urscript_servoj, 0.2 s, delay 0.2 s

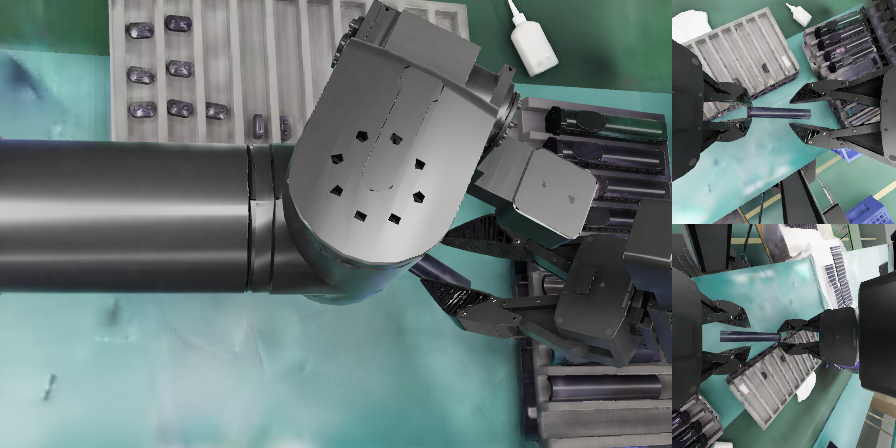R joints -36 -89 81 -149 -53 27 -9, 226 -135 122, 31 55 -78, 87 -50 0, 36. L joints -47 20 -83 -120 -41 64 -92, 271 -56 105, -11 -20 -97, -87 50 0, 20. Camera 146 199 748, 16 -36 -92, -6 -93 35
servoj([-0.6333, -1.5568, 1.4099, -2.6085, -0.9180, 0.4788, -0.1527]) # right
rq_move(156) # right
servoj([-0.8151, 0.3546, -1.4443, -2.0950, -0.7159, 1.1210, -1.6089]) # left
rq_move(199) # left

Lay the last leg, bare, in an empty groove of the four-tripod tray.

servoj([-0.5963, -1.4884, 1.4411, -2.5388, -0.8828, 0.4444, -0.1924]) # right
rq_move(155) # right
servoj([-0.8653, 0.3609, -1.4822, -2.1080, -0.6312, 1.1564, -1.5494]) # left
rq_move(216) # left
